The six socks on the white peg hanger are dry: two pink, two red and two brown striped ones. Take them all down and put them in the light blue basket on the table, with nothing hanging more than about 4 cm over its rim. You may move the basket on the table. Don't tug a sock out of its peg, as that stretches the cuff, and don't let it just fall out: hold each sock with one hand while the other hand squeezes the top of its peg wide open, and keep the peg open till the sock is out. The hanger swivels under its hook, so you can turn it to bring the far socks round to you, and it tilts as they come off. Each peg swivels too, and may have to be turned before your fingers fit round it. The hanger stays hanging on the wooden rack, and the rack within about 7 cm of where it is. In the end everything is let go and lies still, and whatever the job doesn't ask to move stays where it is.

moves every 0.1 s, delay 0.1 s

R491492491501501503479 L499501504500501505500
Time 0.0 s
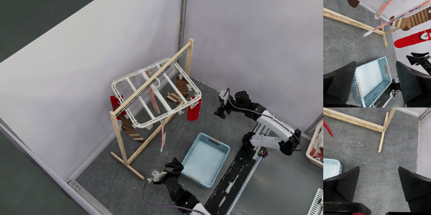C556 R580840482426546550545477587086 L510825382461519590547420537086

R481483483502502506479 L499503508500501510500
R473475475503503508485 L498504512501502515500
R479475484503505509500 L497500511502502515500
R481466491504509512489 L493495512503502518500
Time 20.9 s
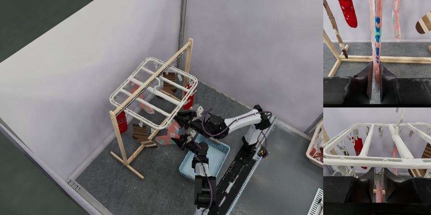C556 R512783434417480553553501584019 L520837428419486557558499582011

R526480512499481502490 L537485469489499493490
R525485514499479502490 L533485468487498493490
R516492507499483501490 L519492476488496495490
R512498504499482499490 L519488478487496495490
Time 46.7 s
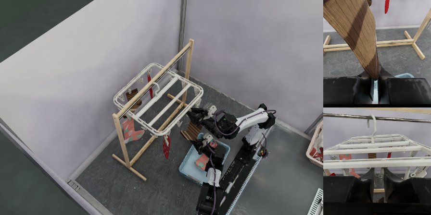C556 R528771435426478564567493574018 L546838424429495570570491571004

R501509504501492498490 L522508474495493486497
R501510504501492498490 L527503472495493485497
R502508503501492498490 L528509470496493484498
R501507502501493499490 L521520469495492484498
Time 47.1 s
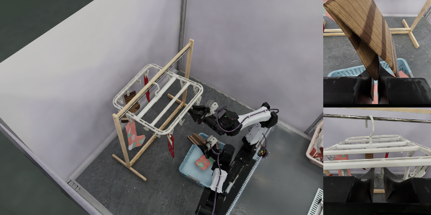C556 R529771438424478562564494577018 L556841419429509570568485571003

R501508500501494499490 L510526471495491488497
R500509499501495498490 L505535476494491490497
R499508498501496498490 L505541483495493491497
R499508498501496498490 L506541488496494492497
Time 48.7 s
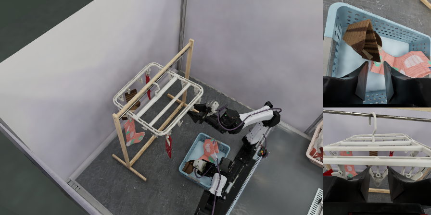C556 R529773438420479556559492580039 L557871399432549555533453582033

R518502490500501500513 L511465485502498503500
R527500484 L512454484502499505500
R525496488 L505458487502498507500
R521495494499503502500 L493455488501498513500
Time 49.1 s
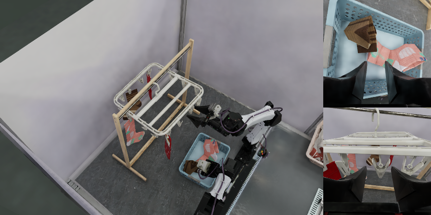C556 R533776433418480554557490582055 L564865397435550557533451581038

R516495499499505502500 L484453490499499520500
R511499498499504501500 L483455493500500520500
R507500498500503500500 L474454495500500525540
R505499500 L464456496499499530540
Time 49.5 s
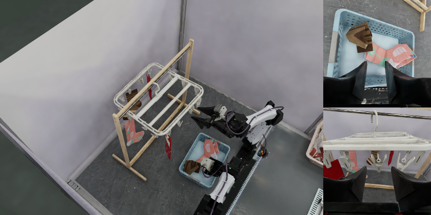C556 R538775432419479555558492581055 L564855395432546557537454581044

R502499499 L455454498499498535536
R501499496 L450452500500498537510
R492500483499499501500 L445452501501497537506
R483502470498496501500 L446455501501496537500
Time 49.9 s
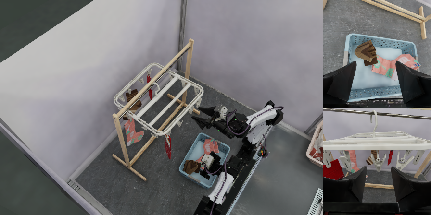C556 R538774432420478556558493581055 L556847395424531557547466581085

R482503472499496500500 L459465500501496530500
R478501468498495501500 L467467503501496527500
R479495468496495503500 L471468504501495525500
R477489464495493505500 L469469502501494524500
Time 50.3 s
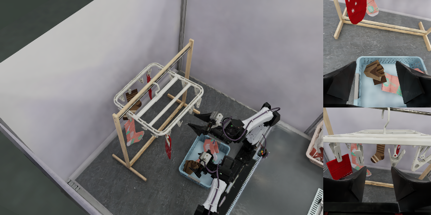C556 R533778423417480551554489584055 L545840395420512558556479581085

R480491468495494505500 L474468501503493519500
R481494471496494504500 L477467500503493517500
R483493474496494504500 L478470498503493514500
R484489474496494505500 L480473497503493512500
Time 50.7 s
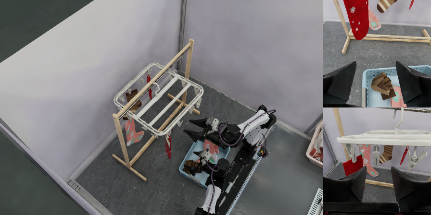C556 R527779415414481548550492586055 L539836396419497558558491581085

R486490476496494504500 L483478497502494509500
R487493478497495503500 L487486497501495508500
R489494481498495503500 L489490497500496506500
R490494482499496503500 L490494498499497505500
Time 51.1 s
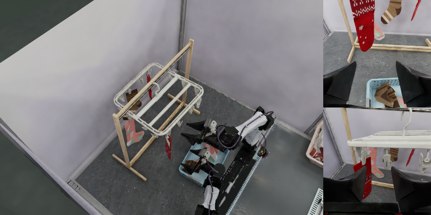C556 R524778410413480545547495588055 L535830396417488554555493583085

R491495483499496502500 L491496499498497505500
R491493483498496503500 L492497500498498505500
R491492483498496503500 L493499501497499505500
R493492486498496503500 L495500502497500505500
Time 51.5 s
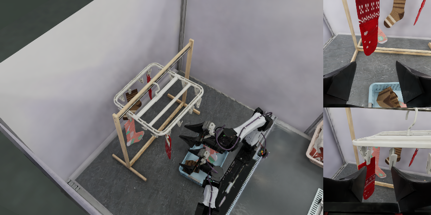C556 R522779407412480544545495589055 L533828395416485552553494585085

R494493487498497502500 L497500502498500504500
R495494489499497502500 L499502503498501503500
R496494490 L500503503497501503500
R496495491 L500503503497501502500
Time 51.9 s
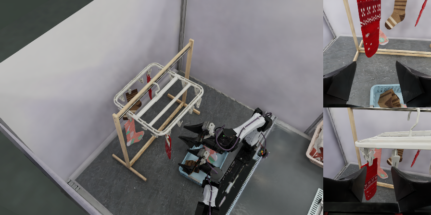C556 R521778406412480543544497590055 L532828394416484551553495585085

R496495491 L500503503497501502500
R497496492 L500503503498501502500
R498497495 L500503502
R500498498 L500503501
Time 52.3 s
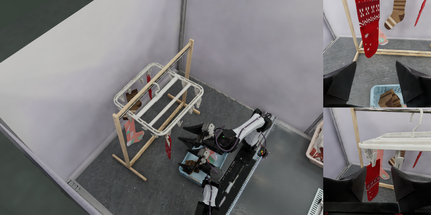C556 R520777403411479541543497590055 L532828395416483552553497584085

hold
hold
hold
hold
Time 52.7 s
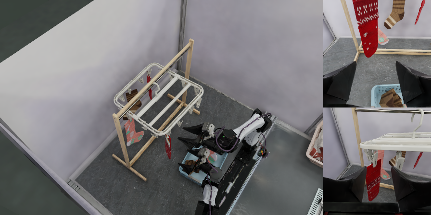C556 R520777403411479541542497591055 L532829395417483553554498584085

hold
hold
hold
L485497498500501500500
L471494496500502500500
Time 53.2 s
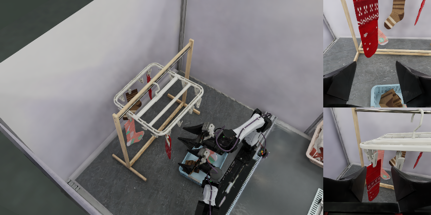C556 R520777403411479541542497591055 L532829395417483553554498584085

L467493494
L467494503500505499500
L471501515498507499500
L469507525496506499500
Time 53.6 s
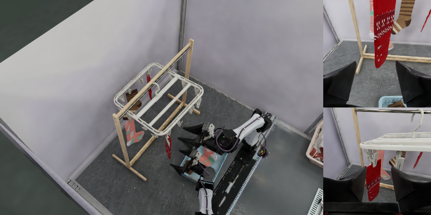C556 R520777403411479541542497591055 L520825392416481551552496585085

L470503531498506498500
L477498535500506498500
L481494534502506498500
L495492529503505498484
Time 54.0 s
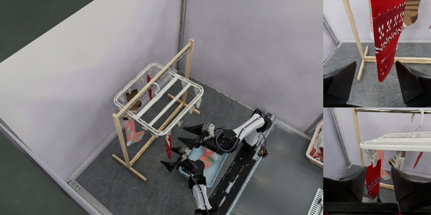C556 R520777403411479541542497591055 L508829399416485553553502585085

L506490526504504498484
L513488523505502498472
L515488520505501499483
L512488513505500499471
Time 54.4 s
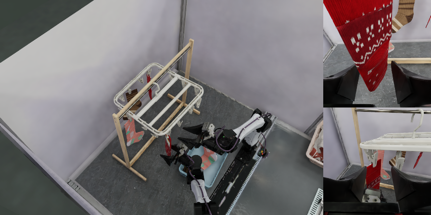C556 R520777403411479541542497591055 L508830406419486556557503582060

L506486505506498499482
R499500500500501500500 L501483500507497499471
R498501500 L500483498507497499482
R491503500500506500500 L499483497507497499475
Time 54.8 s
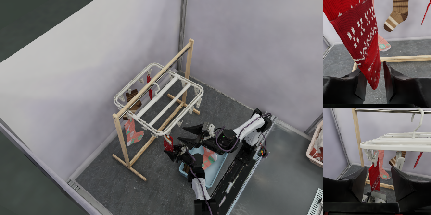C556 R520777403411479541542498591055 L510831408420487558558504581026

R484505499500511499500 L498483495507497499486
R479507499501514499500 L498484495507497499485
R480510501502516497500 L499485496507497499490
R485509505503515497500 L500486496507497499490
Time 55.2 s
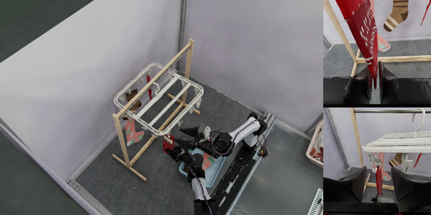C556 R515778401414478547548499588055 L510831408420487558558504581011

R494502508501512498500 L500486496507497498490
R500498510501508499500 L501489497507497498490
R504497510500506499500 L503492498507497499490
R503497508500504499500 L504494499507497499490
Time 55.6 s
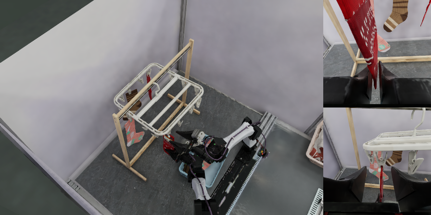C556 R512780401419478554556497583055 L510830408420486558558503581011

R502499507501503499500 L505497500506496499490
R501500506501503499500 L506502501504496499490
R501501505 L506504500503496499490
R500502504 L503502499503496499490
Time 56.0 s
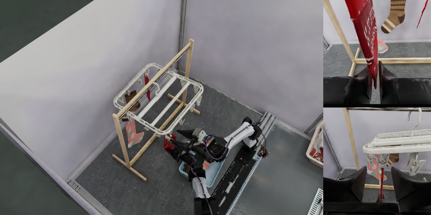C556 R513779402420478555557497582055 L511831409419485557558501582011

R499502502 L502499497503497499490
R499502501 L501497497503497499490
R499502500 L501497497503497499490
R499502499 L501497497503497499490
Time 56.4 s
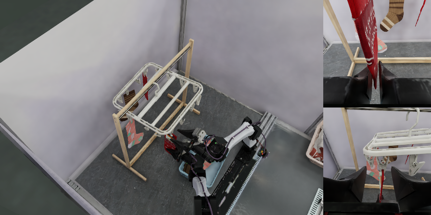C556 R513779403420478556558497581055 L512831409419484557557500582011

R499502499 L501497497503497499490
R499502499 L501498497502498499490
R499502499 L501499498
R499502499
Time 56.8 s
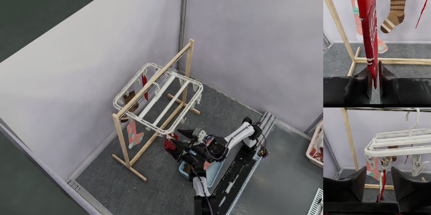C556 R513779403420478556558497581055 L512831408418484554555498583011

R499502499
R499502499
hold
hold
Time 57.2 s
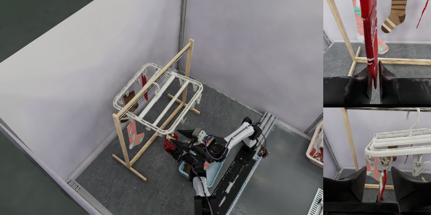C556 R513779403420478556558497581055 L512831408417484554554498584011

hold
hold
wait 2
R503498507501496499500 L500499500500494500490
R506497513502493499500 L499499499500490500490
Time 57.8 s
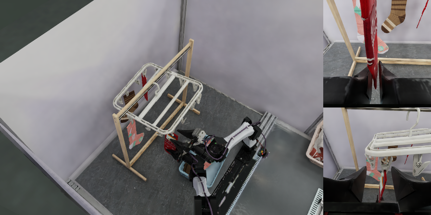C556 R513779403420478556558496581055 L512831408417484553554498584011

R507497514502493498500 L499499499500489500490
R505489515500494501500 L497495500501491500490
R501483511498494503500 L496490499502494501490
R499488506499495502500 L496488500503496501490
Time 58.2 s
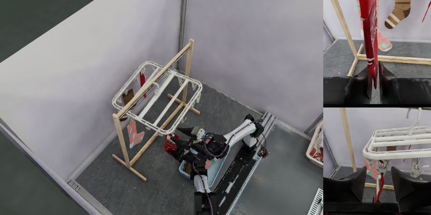C556 R513781406418480554556493582055 L513834408414485548549499587011

R496491505500495501500 L497489501502497501490
R497490505499496502500 L498491502
R496488505499496503500 L499493502
R496487506498497503500 L499496501
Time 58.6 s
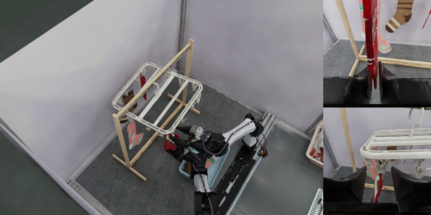C556 R511782408417480552555491583055 L512831407412484545546497589011

R495487505498497503500
R496487503498497503500
R497489501498497503500
R498492499499497502500
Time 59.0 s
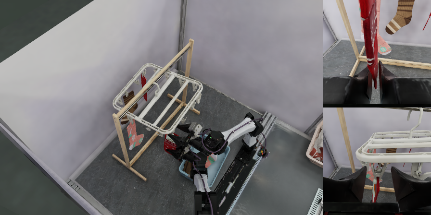C556 R510780410417480552555493583055 L512831407412484545545498589011

R498493498499497502500
R498493498499497502500
R498493499499497502500
R499494499
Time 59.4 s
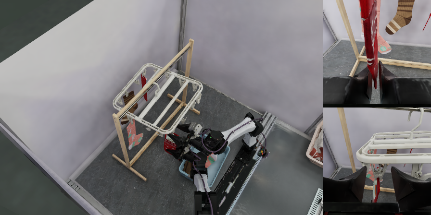C556 R509780409417479552554493584055 L512831407412484545545498589011

R499495500
R500497500
R501497500
hold
